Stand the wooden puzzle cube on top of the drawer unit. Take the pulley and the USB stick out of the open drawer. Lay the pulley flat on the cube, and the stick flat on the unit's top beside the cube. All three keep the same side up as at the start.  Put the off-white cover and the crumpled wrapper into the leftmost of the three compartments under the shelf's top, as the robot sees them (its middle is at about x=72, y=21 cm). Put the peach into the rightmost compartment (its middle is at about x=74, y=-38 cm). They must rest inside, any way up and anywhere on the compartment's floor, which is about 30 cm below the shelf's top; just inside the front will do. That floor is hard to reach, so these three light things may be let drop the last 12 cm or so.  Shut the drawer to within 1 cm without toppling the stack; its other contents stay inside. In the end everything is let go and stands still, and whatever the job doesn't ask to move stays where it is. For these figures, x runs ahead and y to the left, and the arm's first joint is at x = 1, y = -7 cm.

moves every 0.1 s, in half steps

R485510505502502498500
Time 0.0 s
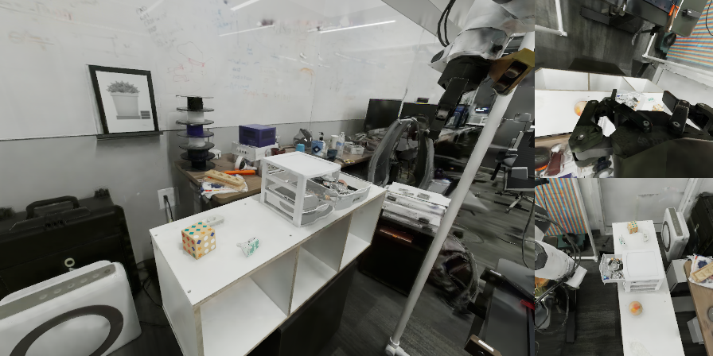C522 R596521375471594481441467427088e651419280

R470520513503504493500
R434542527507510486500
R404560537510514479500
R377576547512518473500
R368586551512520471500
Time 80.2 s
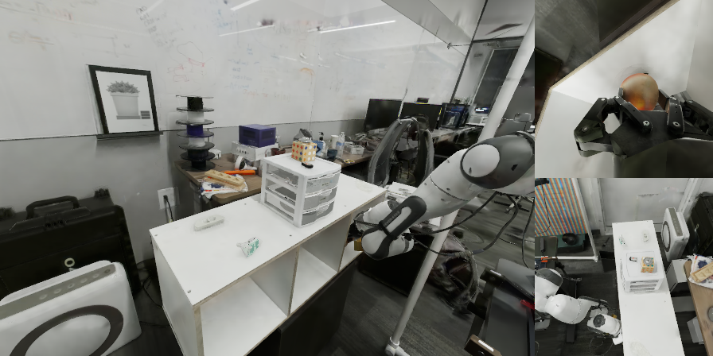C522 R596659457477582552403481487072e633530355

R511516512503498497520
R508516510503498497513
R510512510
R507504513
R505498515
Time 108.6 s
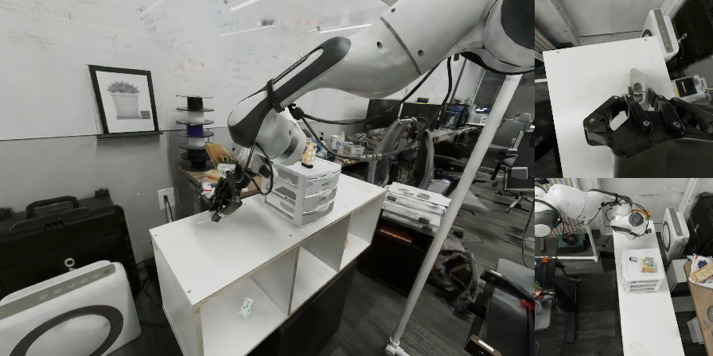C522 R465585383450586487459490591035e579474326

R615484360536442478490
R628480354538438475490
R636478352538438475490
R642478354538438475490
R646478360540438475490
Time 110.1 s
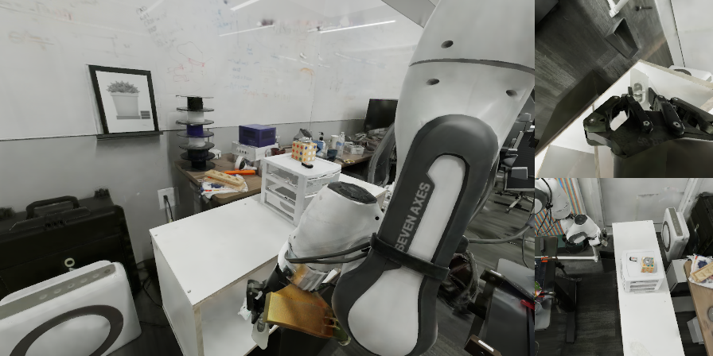C522 R500618330465593508406465500035e573466309

R445644537520472528490
R431632548524480525490
R417612561531488520490
R406598567534494517490
R399582579538498516490
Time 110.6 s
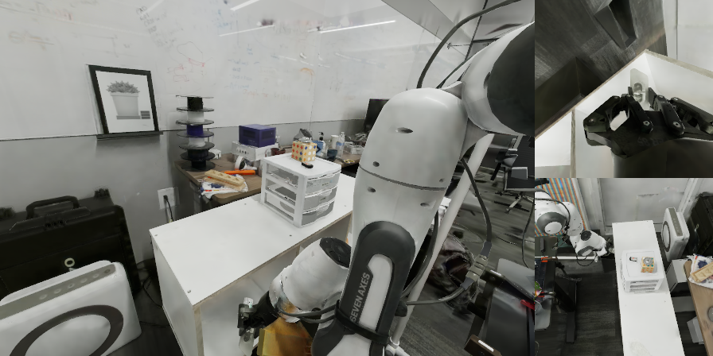C522 R492641341455588517411457488035e566496313

R393570583540500516490
R395562580540500514490
R400560579537498512490
R417550561531496510490
R433538547524496509490
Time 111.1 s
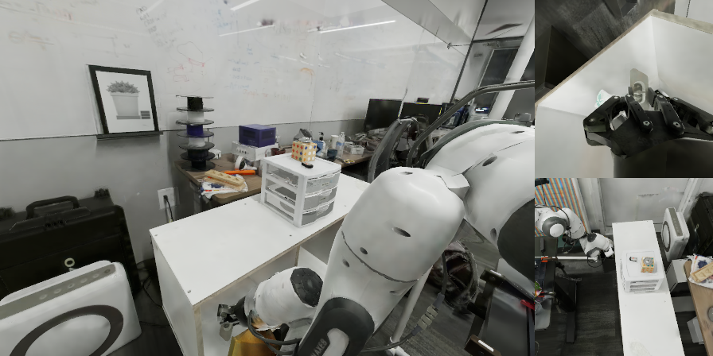C522 R478652355452580535412455482035e563520300

R453522529516496507490
R469510517510496506490
R478502511505498505518
R486496509504498501518
R490494510502500502518
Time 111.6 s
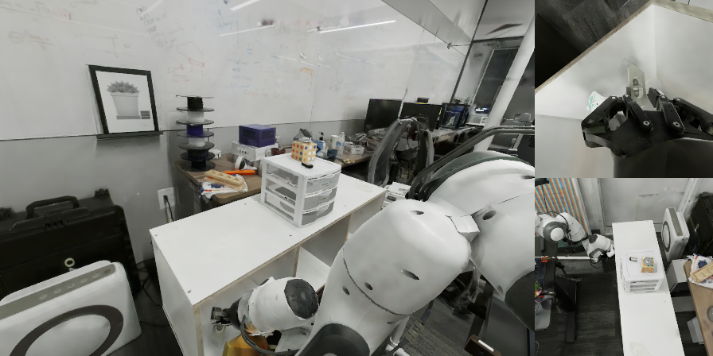C522 R474655357449577538414454479042e566529297

R494494510502500500511
R497496507
hold
hold
R503502497
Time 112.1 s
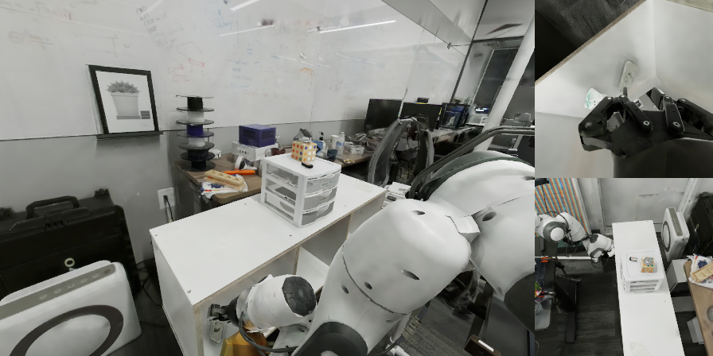C522 R473654358449577539414454478053e566529297

R503502497
hold
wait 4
R512490487496500499500
R522482477494498499500
R544462449485496497500
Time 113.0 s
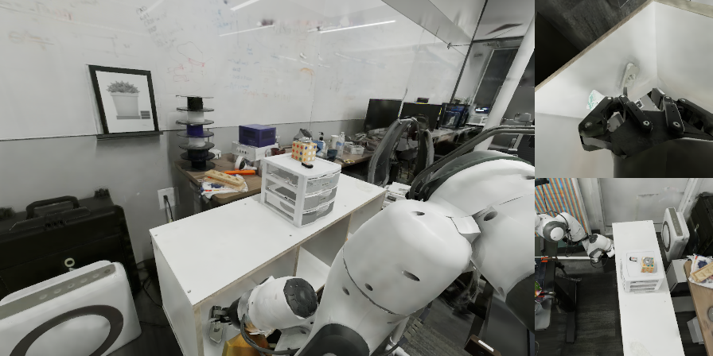C522 R474655357449578538414454479053e565527298

R562442425476494495500
R570428417472492492500
R571418413470492492500
R561420421479484490500
R552428427488476490500
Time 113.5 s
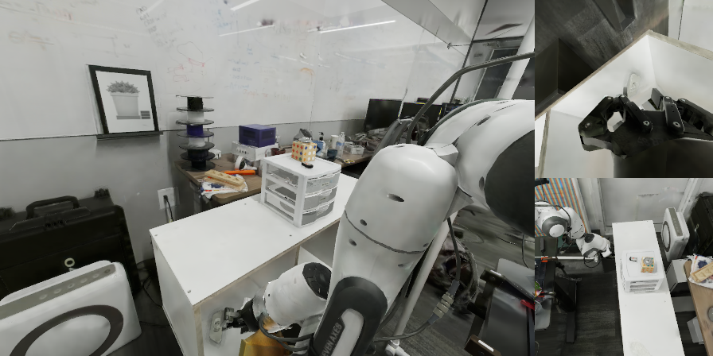C522 R484649347452583526412455482053e563510306

R551434425501454487500
R553436423511438485500
R551438425515432484500
R549436432515432484500
R540442446512444489500
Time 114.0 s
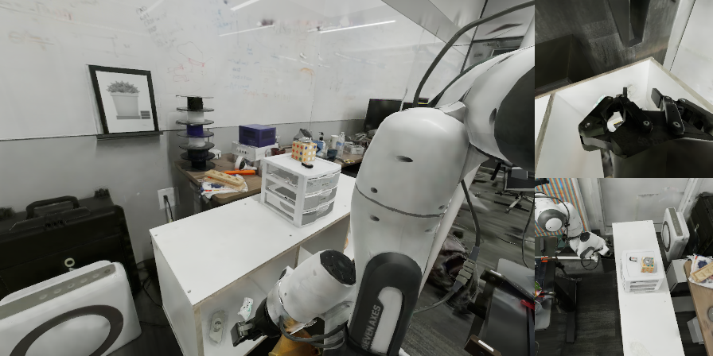C522 R491643338453587517418465455053e564498308

R529446457508454492500
R519456467505470497500
R513462475502480500500
R506468478500486500500
R502472479500488502500
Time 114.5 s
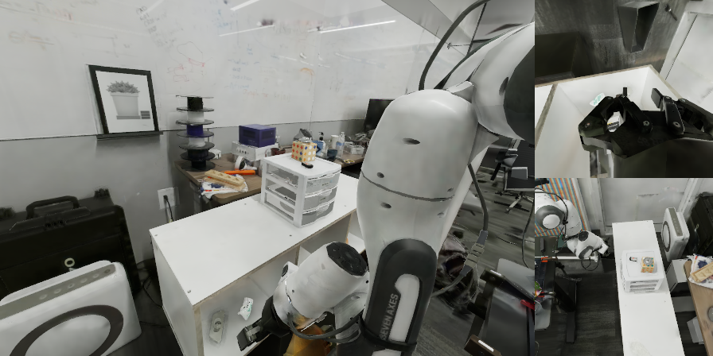C522 R495640335455588514424470442053e564493309

R500472482500488502500
R500472482500488502500
R499474484498492502500
R500480490
R501490494
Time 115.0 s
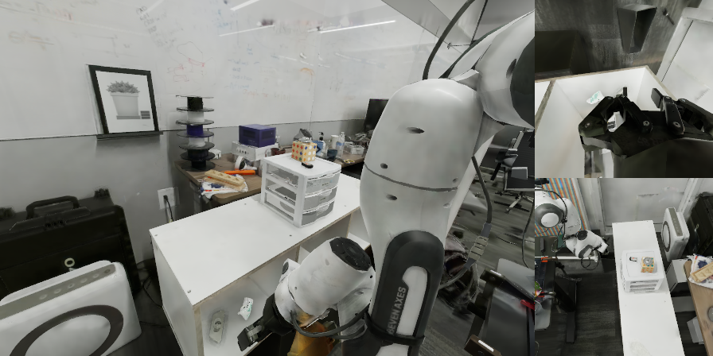C522 R495637333454588512427470439053e565490309

R499498496
R499502496
R497504497
R496504499
R496504501
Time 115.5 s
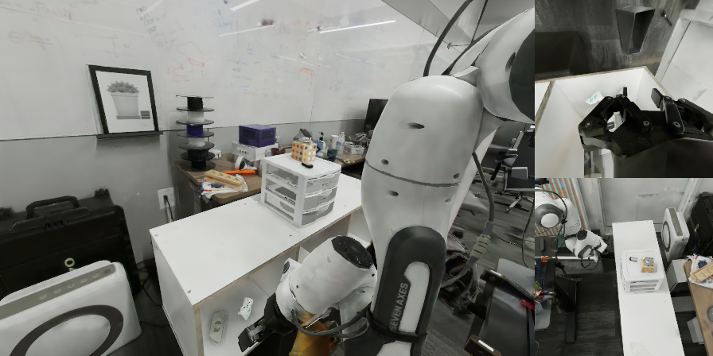C522 R495636332454588511427469439053e565489310

R497504503
R497504503
R497504503
R497504503
R497504503
R497504503
R497504503
R498504502
R498504502
R498506500
R500504500
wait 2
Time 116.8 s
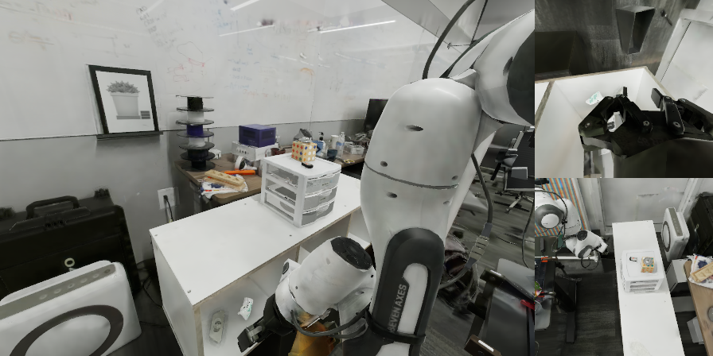C522 R495637332454588511427469439053e565490310

hold
hold
hold
hold
hold
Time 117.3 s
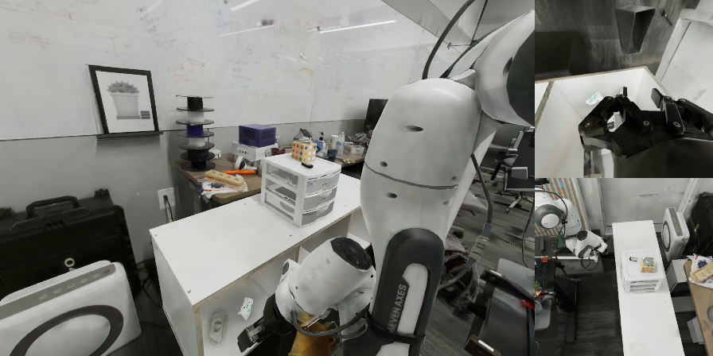C522 R495637332454588511427469438053e565490310

hold
hold
hold
hold
hold
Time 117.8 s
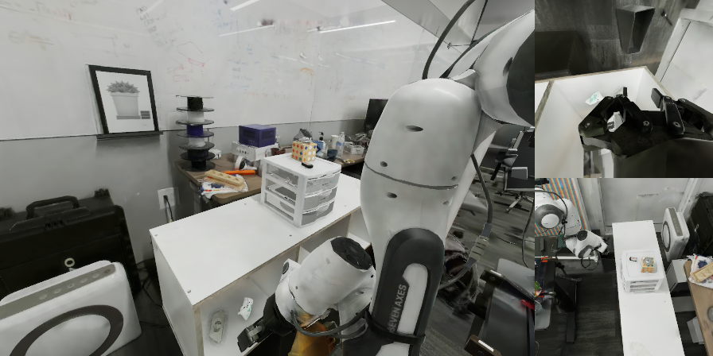C522 R495637332453588511427469438053e565490310

hold
hold
hold
hold
hold
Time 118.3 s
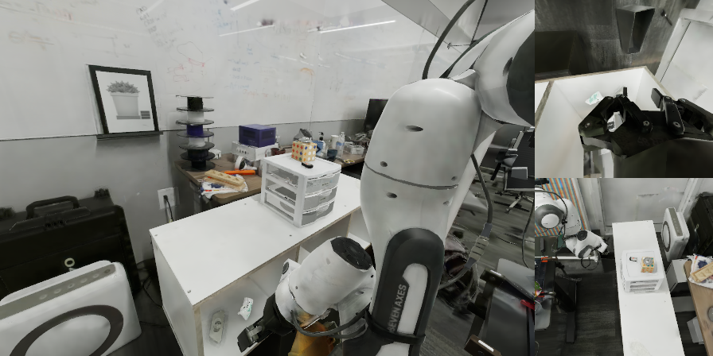C522 R495637332453588511427469438053e565490310

done
